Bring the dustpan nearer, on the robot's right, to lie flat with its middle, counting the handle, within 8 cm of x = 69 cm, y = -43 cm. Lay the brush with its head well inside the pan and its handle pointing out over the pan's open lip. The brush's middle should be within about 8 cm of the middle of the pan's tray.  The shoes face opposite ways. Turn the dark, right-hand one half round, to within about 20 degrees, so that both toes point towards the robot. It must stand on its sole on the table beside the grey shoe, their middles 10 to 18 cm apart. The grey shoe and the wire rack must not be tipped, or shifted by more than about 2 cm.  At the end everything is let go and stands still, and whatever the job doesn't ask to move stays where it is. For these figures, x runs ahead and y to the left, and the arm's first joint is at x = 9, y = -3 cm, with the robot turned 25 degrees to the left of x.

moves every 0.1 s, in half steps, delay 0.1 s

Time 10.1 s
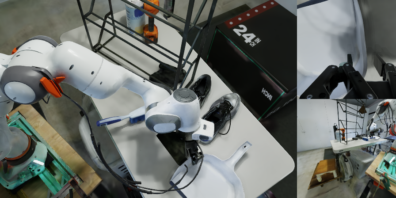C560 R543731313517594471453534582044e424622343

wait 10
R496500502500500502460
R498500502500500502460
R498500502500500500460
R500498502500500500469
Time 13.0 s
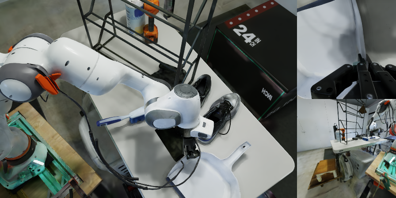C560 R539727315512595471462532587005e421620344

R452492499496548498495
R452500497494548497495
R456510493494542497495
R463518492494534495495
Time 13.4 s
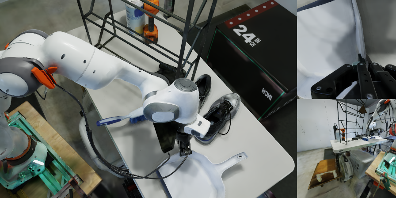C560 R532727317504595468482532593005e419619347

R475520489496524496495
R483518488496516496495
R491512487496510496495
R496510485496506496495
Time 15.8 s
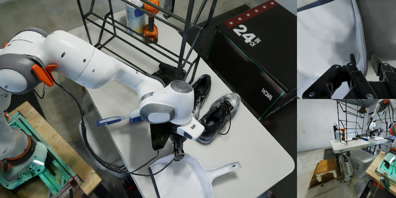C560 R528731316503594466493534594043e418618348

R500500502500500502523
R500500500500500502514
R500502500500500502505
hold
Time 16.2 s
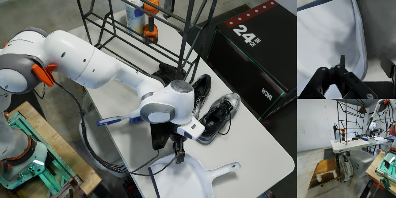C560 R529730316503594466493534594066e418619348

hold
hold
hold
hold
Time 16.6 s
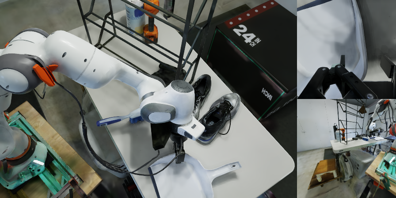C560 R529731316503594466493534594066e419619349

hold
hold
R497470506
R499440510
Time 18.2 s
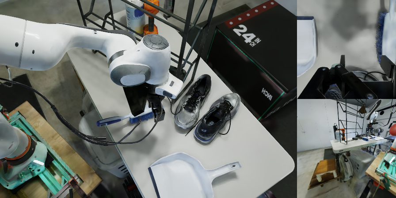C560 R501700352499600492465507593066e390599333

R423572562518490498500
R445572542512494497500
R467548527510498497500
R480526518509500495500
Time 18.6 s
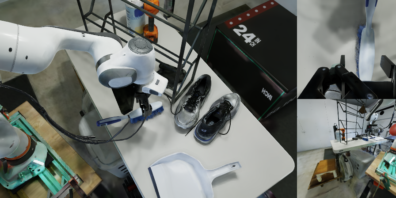C560 R492709358498600497461502592066e386598330

R488512515509500495500
R491508513509500495500
R491506513508500497500
R491506513508500497500
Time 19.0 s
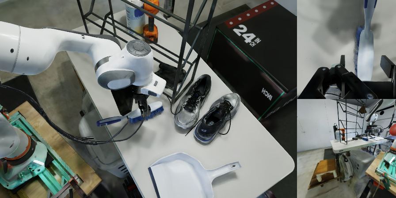C560 R492710359498600497461502592066e386598330

R489506511506500497500
R491502507
R494500503
hold
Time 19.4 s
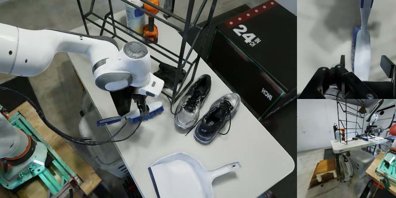C560 R490711360500600500460500592066e385597329

hold
hold
R504502498
R504502498
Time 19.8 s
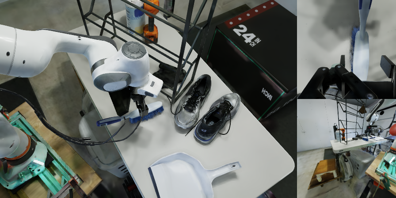C560 R490710360500600501461499592066e384597328

R504502498
hold
hold
hold
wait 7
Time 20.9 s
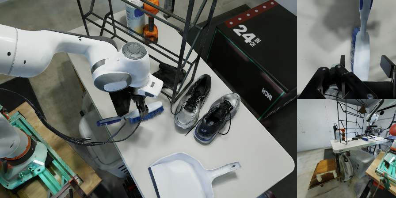C560 R490711360500600500461500592066e384597328

hold
hold
hold
hold
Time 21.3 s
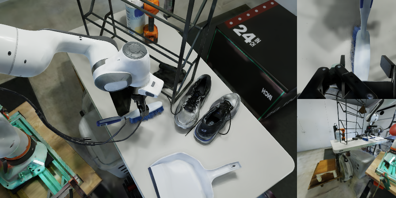C560 R491710360500600500461500592066e385597329

hold
R498508504500498500500
R497518506
R497532508500496500500
R499544508500494500500
R497554506
R496558502
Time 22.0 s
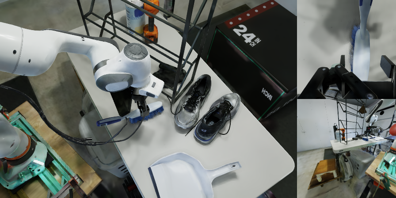C560 R491714361500600500460500592066e386598331

R494554499
R494548499
R492536499
R492528499
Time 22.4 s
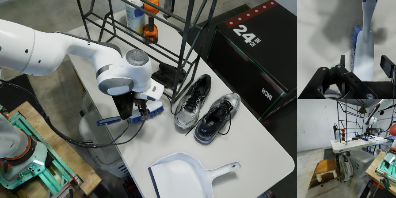C560 R491722361500600499459500591066e390599335

R492518499
R492510499
R492506499
R492504499
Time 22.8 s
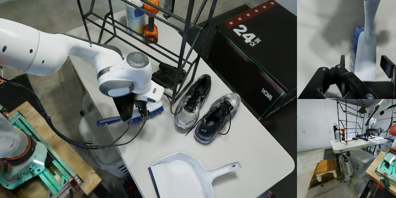C560 R492724361500600499459501591066e391600336

R492504499
R490504499
R492500499
R494498501
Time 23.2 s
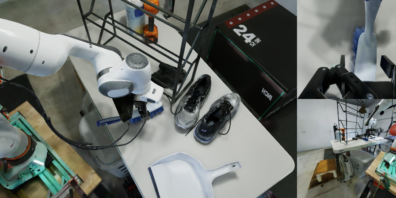C560 R491725361500600499458500591066e391600336

R496494502
R496494502
R496494502
R498496500
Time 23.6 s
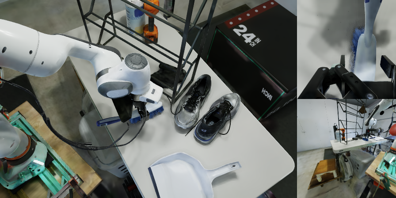C560 R491724361500600500458500591066e390599335

hold
hold
hold
hold
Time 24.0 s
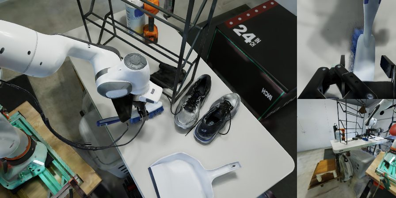C560 R490724361500600501458499591066e390599335

R500502500500500500460
R500502500500500500460
R500502500500500500460
R502502500500500500460
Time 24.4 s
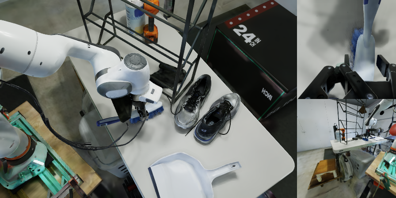C560 R490724361500600501458499591044e390599335

R502502500500500500460
R502500500500500500464
R502500500500500500464
R502500500500500500464
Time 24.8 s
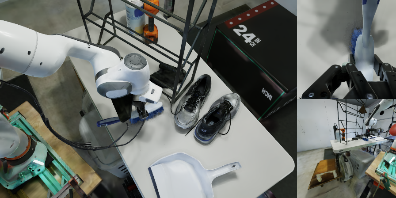C560 R490724361500600501458499591036e389599334

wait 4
R498474496
R495446491
R492404477
R488366461
R502370424498506502490
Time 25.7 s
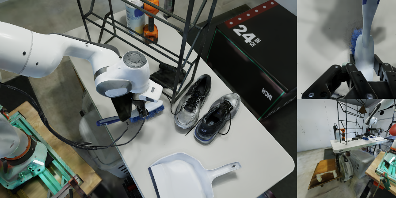C560 R491716360501600501457499590036e387598331

R517388393498512504490
R534430367496514504490
R547464356493514505490
R556484355493512507490
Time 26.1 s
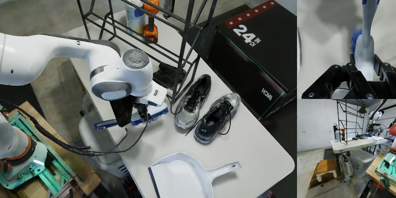C560 R495703343501600503463498593036e383597324

R563492358493512507490
R569494363493512509490
R573496365493512509490
R575496365493510509490
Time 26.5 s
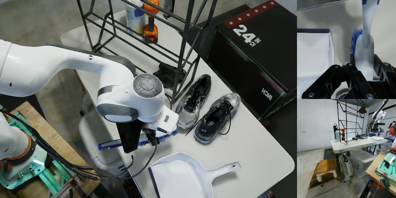C560 R502702324501600503468498595036e387598324

R577498365493510509490
R577506363493508507490
R575514363493508507490
R567522376493504507490
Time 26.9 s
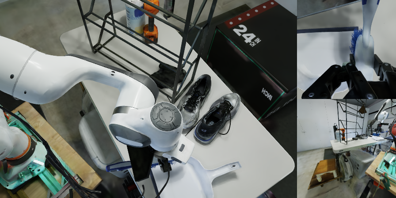C560 R511702303500600503473498596036e399602328

R560528390493502507490
R549524421493500507490
R540518444495500508490
R529508475497498508490
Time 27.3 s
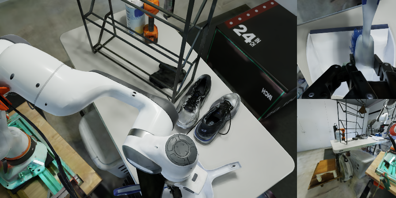C560 R519708285499600500476499597036e411609329

R521498494499498506490
R514492503
R509490507
R505490507
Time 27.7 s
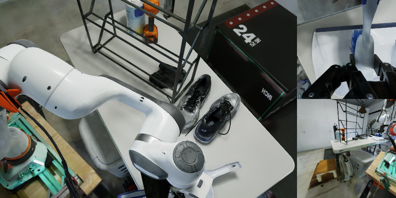C560 R521709283498600500475500597036e415611329

R505490507
R506492505
R504496502
hold
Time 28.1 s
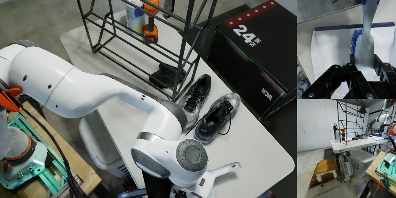C560 R521707284497600500474499597036e415612329

hold
hold
hold
hold
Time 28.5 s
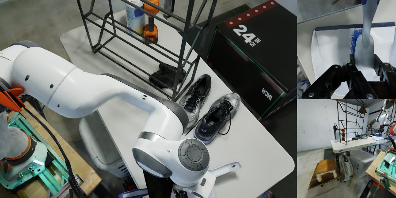C560 R521708284496600500474499597036e416612330

hold
R504512502
R508524503500498500490
R514544501
R520560500498494500490
R524564497496494498490
R527562495496494496490
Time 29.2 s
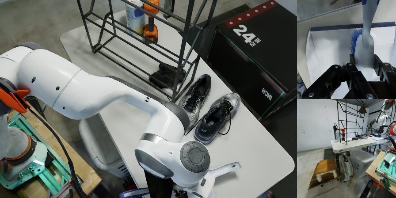C560 R522714285494600501474498597036e419615330

R525550493496494496490
R523540492496496496490
R519528492496496496490
R517520494497496494490
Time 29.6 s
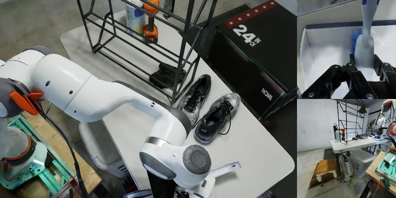C560 R524721285494600500473498596036e422618331

R515512494499496494490
R513506493499496494490
R511504493498496496490
R511504493498496496490
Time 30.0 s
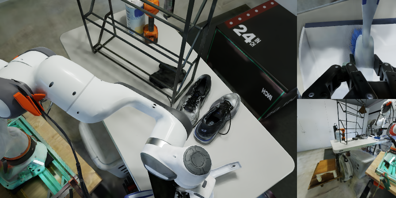C560 R524722285494600500473498596036e423618331

R511504495498496496490
R509504495498496496490
R509504495
R504504496
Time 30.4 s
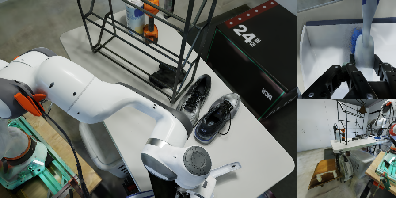C560 R525722285495600500472499596036e423619330

hold
hold
hold
hold
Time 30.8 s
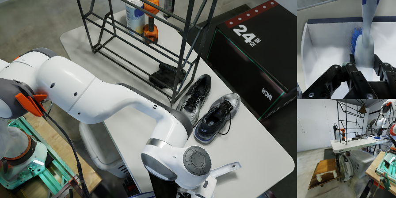C560 R526723284496600499471499596036e423619330

R498500502500500500514
R498500502500500500514
R498500502500500500514
R496500502500500500507
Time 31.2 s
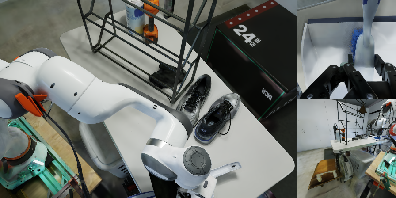C560 R526723284496600499471500596050e423619330

hold
R496500502
hold
hold
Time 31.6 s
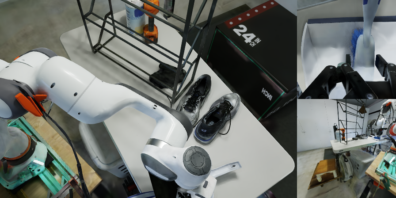C560 R526723284496600499471500596049e423618330

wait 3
R500468504
R499438506
R506396519500498500500
R511362531502494502500
R529374567506484503500
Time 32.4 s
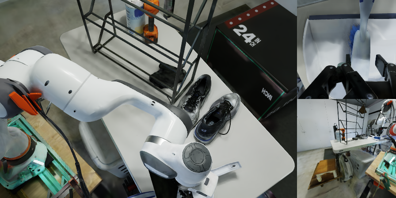C560 R527716286499600500470499595049e421617330

R546398595508476501500
R560438619510468501500
R569466630510462503500
R576482635512460503500
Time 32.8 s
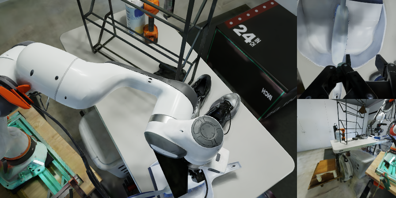C560 R535699304502600507456495589049e419615331

R583488631512458503500
R587492626512458501500
R589492624512458501500
R589504624512460501500
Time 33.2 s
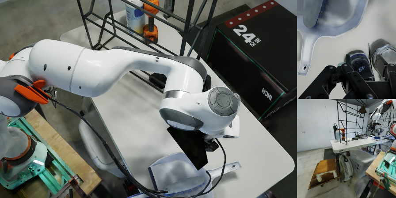C560 R544696324502599514440490579049e424620333

R587516626510460501500
R575548605506470503500
R561576585504480504500
R542582557499488506500
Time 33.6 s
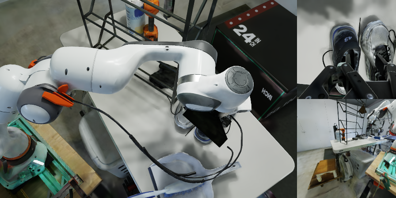C560 R556697345501598520426487566049e434633334

R528574537499494506500
R516548518499496506500
R507524507
R502510500
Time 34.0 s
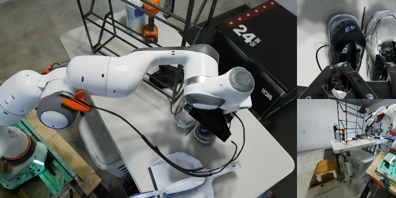C560 R560706350500598520424487563049e439642335

R498506500
R496508502499500506500
R494512503499500506500
R498512504
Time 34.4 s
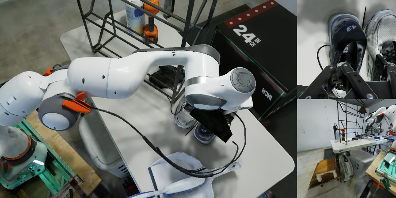C560 R559706349499598520424486563049e440644335

R502506504
R504498504
R504492502
R502492500
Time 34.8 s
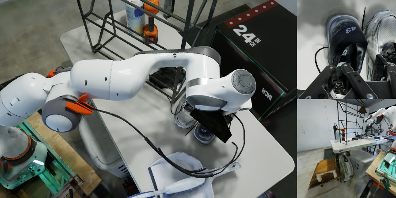C560 R560707350498598520424486563049e441646334

R500494498
hold
hold
hold
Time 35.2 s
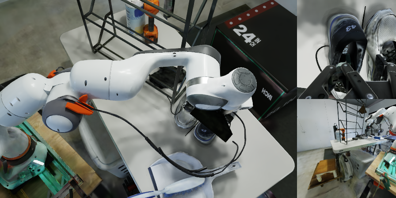C560 R560707350498598520424486564049e441646334

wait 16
R498506504502500500493
R497516506502502500493
R497532510500502500495
R499542514
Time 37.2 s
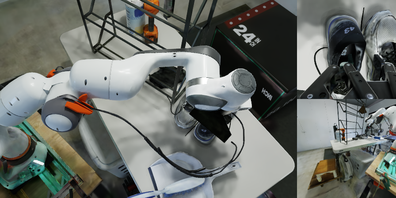C560 R559708350497598520425485564042e441645335

R501550514
R503552512
R503546508
R503540506
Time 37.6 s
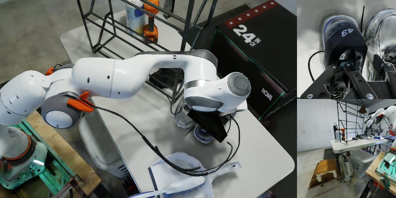C560 R558716352496598519425484565042e440645337

R506530505
R508524505
R508514503
R508506503
